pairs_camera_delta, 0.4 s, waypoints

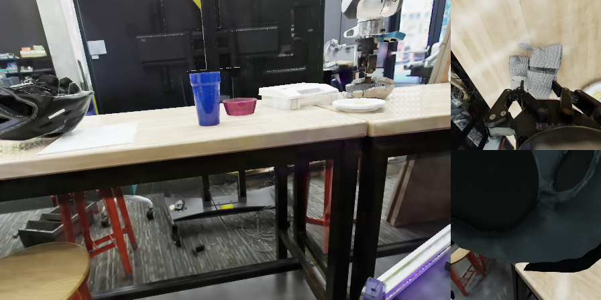R 548 -270 1046, 7 95 31, -16 31 -94, 72. Camera 168, -7 -95 -31

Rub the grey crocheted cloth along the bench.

position x=-2 y=-27 z=-11 rotation rx=-0.1 ry=+0.1 rz=-0.5 grip=+11
